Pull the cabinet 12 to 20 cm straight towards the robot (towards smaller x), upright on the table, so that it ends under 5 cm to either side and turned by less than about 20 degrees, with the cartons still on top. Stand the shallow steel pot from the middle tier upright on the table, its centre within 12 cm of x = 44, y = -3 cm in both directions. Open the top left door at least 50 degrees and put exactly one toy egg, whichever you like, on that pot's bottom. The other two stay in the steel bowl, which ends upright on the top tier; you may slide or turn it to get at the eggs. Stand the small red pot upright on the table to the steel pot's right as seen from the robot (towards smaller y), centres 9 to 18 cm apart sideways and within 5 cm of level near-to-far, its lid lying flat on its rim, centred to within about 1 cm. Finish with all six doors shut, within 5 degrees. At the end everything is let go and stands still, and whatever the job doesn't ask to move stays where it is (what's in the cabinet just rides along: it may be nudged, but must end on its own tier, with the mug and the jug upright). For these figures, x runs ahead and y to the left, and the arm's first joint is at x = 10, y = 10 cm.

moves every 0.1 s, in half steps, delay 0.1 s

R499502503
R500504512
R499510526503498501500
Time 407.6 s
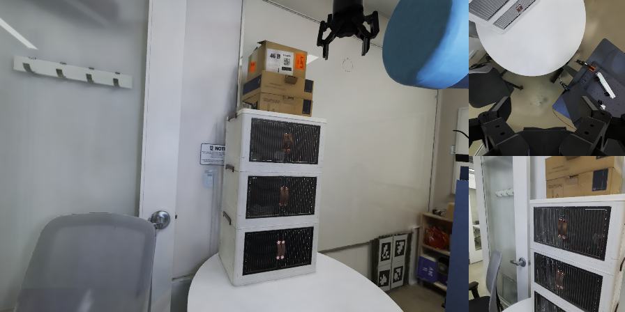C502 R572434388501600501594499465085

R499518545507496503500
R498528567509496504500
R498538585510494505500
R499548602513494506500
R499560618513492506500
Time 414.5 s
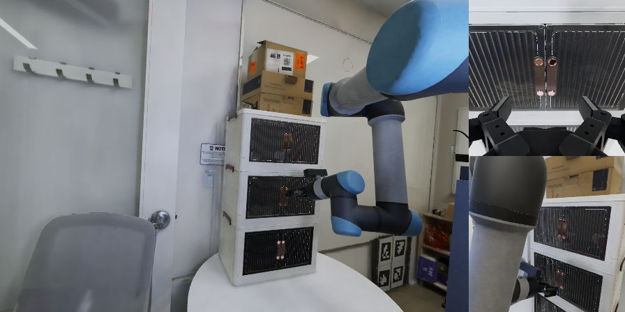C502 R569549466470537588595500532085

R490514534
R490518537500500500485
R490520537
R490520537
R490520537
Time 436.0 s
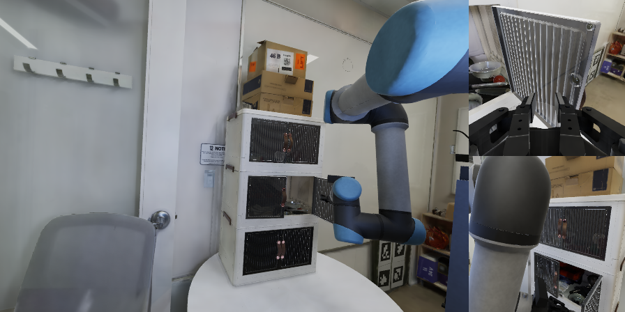C502 R614554464536537585592500461026

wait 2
R496502505498500501500
R486512520495496503500
R472524543487490506500
R455538569479484508500
R437546592471478510500
R419552610466474514500
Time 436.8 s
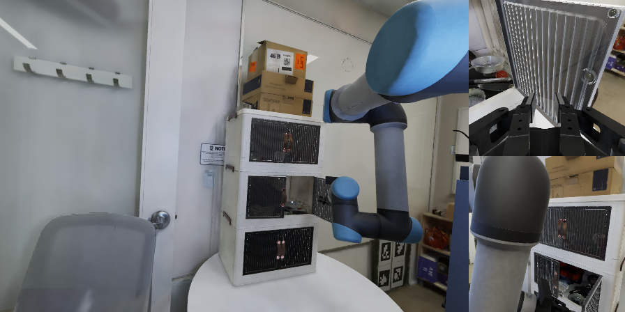C502 R612558467533542585593500464026

R404554619462470514500
R393552621460468515500
R388546615458468516500
R387536604461470517500
R394526588464474515500
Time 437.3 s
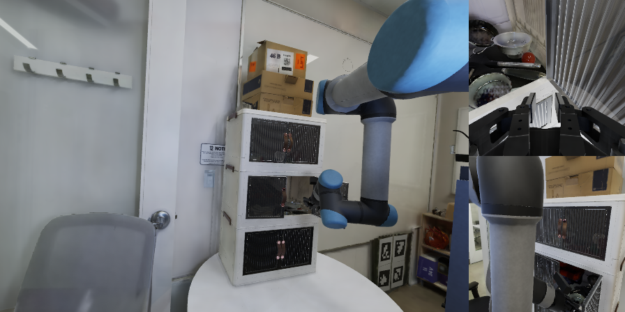C502 R598567484516561578598501478026

R407516571471478513500
R429506553477482509500
R452500536485488507500
R470494523492492502500
R483492515
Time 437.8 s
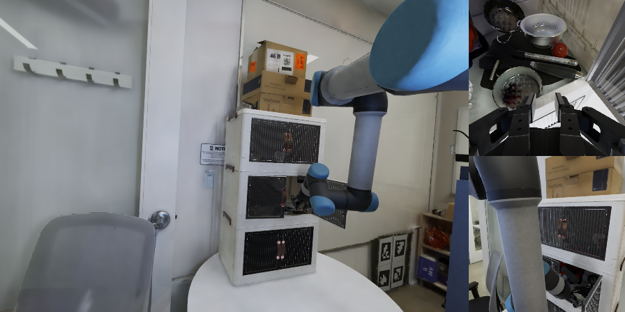C502 R586571493504572569599505489026

R489490509
R492490507
R494488506
R494490506
R496492505
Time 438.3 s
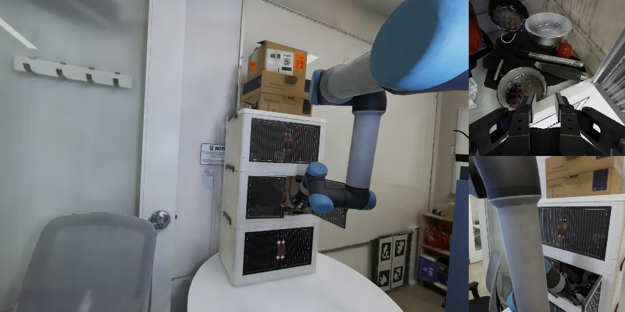C502 R585571494503573568599505490026

R498494504
hold
hold
hold
R503502498
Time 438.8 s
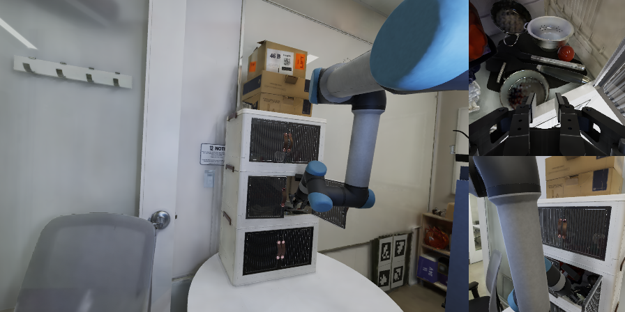C502 R584569495503573568599505490026

R503504498
R503504498
R502502499
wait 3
R501510506500502500494
R502516515500502500494
R504522521500504500494
R502528527
R502530529
R500532531
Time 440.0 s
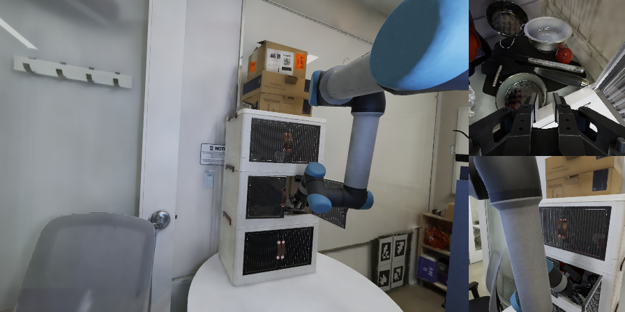C502 R585571498504573569599505489020

R500532531498502501500
R500534531
R499534529
R499534529498502501500
R498534527
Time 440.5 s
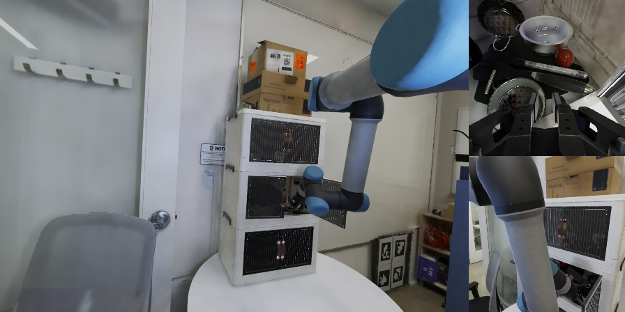C502 R586575503505573568599505488020

R497534525
R497532523
R496532521
R497530518
R498528515
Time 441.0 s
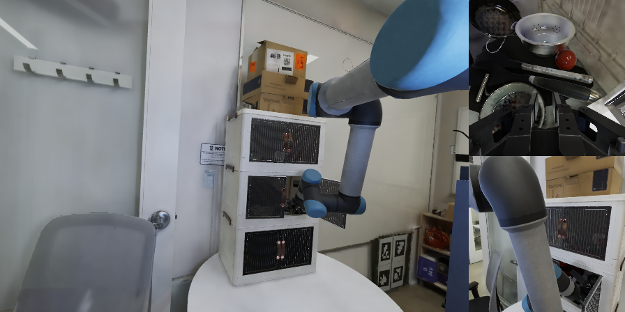C502 R587579507505573568599505487020

R496524512
R495520508
R495516503
R496514500
R495510499500500500480
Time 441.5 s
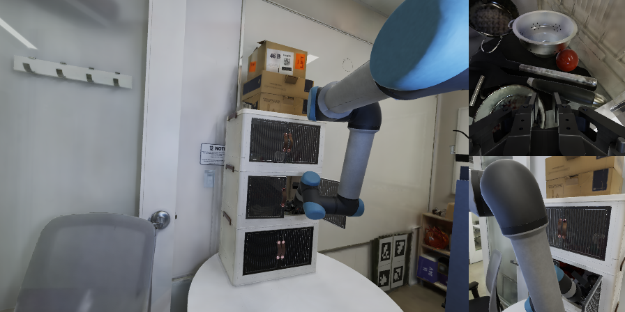C502 R587582509505573568599505487020

R495510499498500501480
R495508496498500501480
R495508496
R495508496498500501491
R495508496497500499494
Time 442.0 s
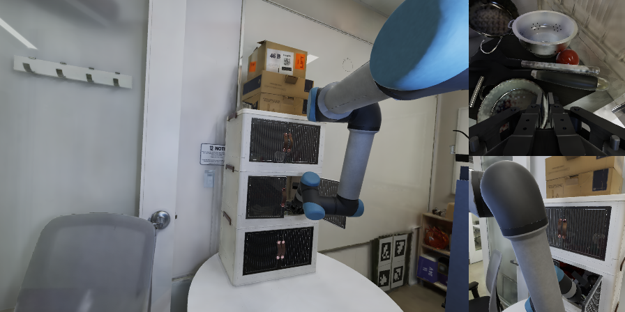C502 R587582510505573569599505487006

R497508495497500499494
R497508495497500499494
R497508495
R497508495
R497508495
R496508493
R495498499503500501494
R493490504504500500494
R493478504513500499494
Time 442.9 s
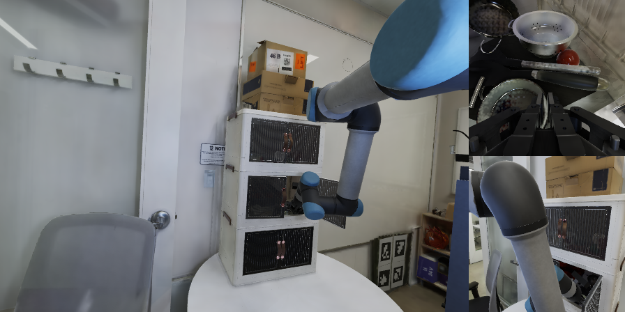C502 R587582510506573569599505486006

R495468503520500497494
R498460501524500497495
R500456496527500498495
R499456491525500499495
R502456487523500500495
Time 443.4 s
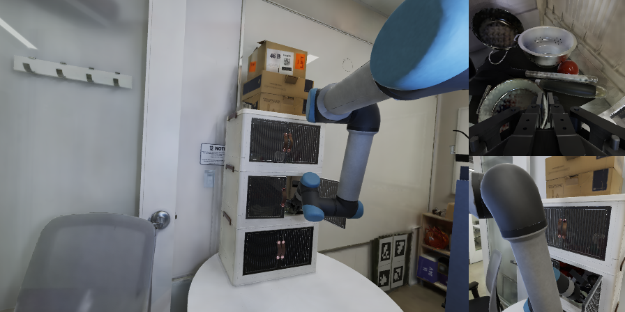C502 R586577510507565575599505487006

R503456486522500498495
R504456484521500499495
R506456482521500499495
R506456482521500499495
R506464487515500498495
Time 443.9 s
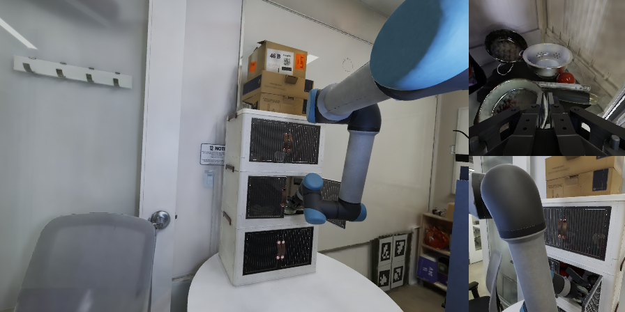C502 R586571508507556582599506487006

R505474492511500498495
R504484495506500499495
R503490498
R502492499
R503494501
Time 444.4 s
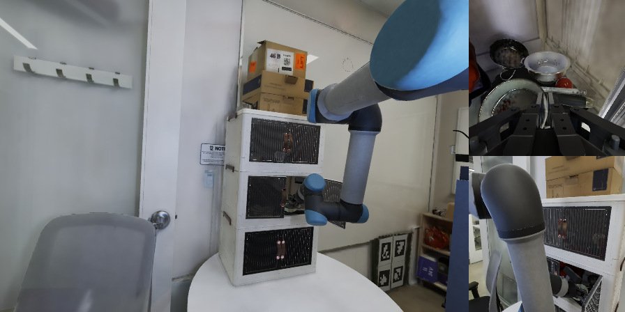C502 R587568507507552585599506488006

R503494501
R501496502
R501496502
R499496503
R499496503
R499496503
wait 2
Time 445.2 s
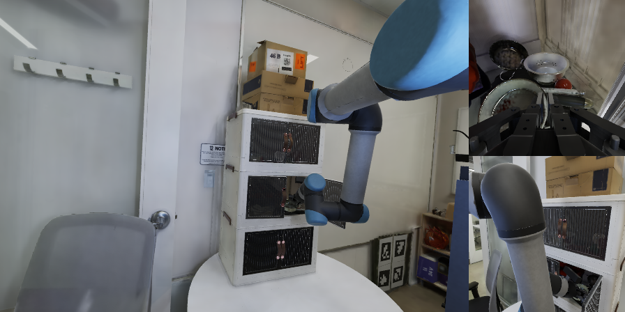C502 R587567507508551585599506488006

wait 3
R505500485497498499495
R518494449493498497495
R534484398488496496495
R546470345481494493495
R551456310477492493495
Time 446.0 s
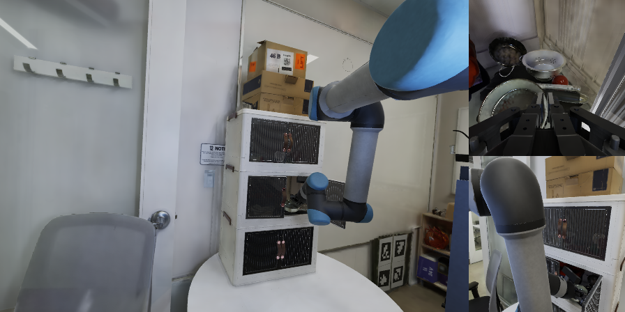C502 R589566502507553584599505488006

R545448301477492493495
R534450329480494494495
R521462380486496497495
R512476427492498498495
R507486461
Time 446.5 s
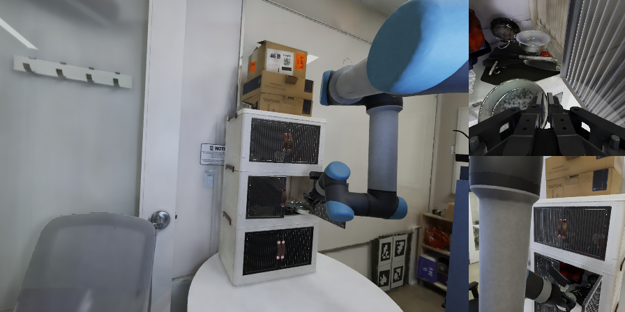C502 R595560477507562578600500491006

R503494482
R502496492
R501498495
hold
hold
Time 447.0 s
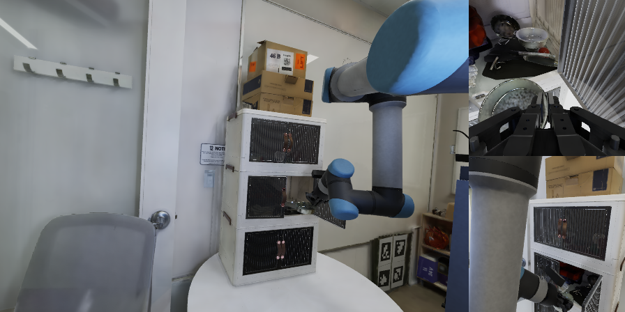C502 R595559473506563577600500492006

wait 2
R497508499
R491532494497506502495
R483566484492514507495
R472610470487524513495
R461652451482534516495
R450690430478542518495
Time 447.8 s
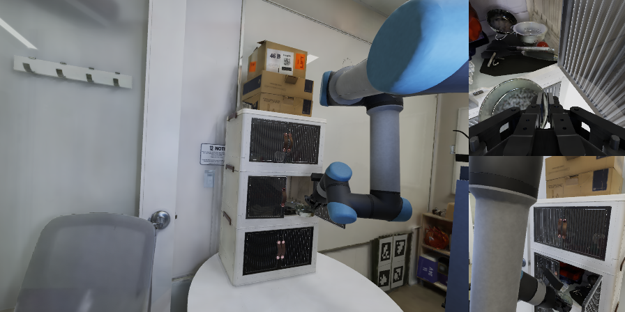C502 R594564472509565576599502487006

R445720405476550519495
R455680418481540514495
R455692399481546511495
R456702377482550509495
R458722350484556508495
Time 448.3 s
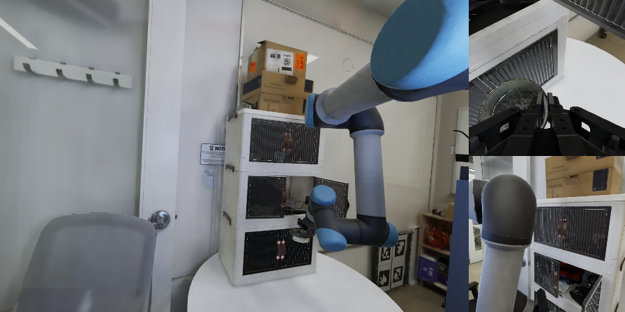C502 R587592460519573566593508464006

R468678374489546505495
R473680355491548501495
R479676342493548497495
R486678323497550495495
R494672314499550491495
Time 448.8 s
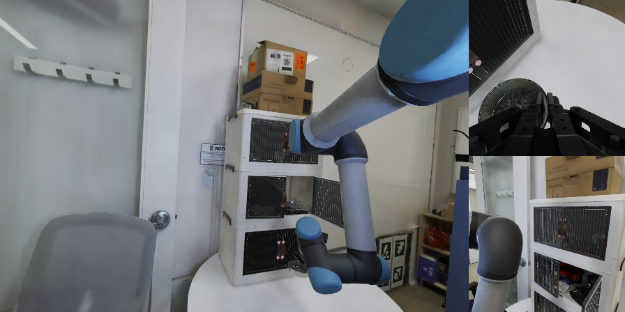C502 R582619441533577555580508441006

R503654316503546489495
R509630330504540488495
R513604356505532490495
R513574391506524491495
R509548427503514493495
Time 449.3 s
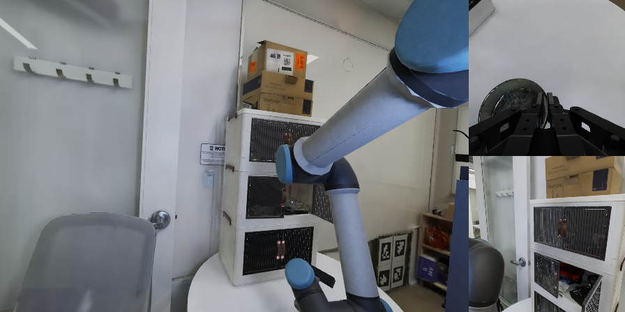C502 R582641416548575547565506424006

R507530454502508496495
R504518472
R503512482
R502508487
R501506490
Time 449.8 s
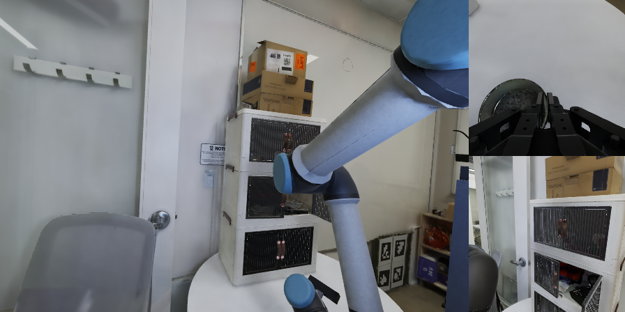C502 R583645410551573545562506421006

R500506493
R501504495
R501502497
hold
hold
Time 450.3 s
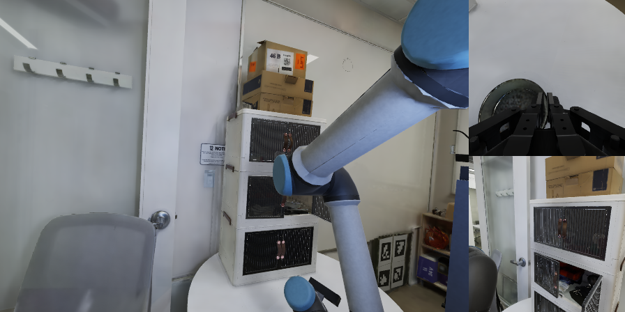C502 R583646408551573545561505421006

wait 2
R498508501
R498518501
R498524501
R500526500
R500524500
R500520500
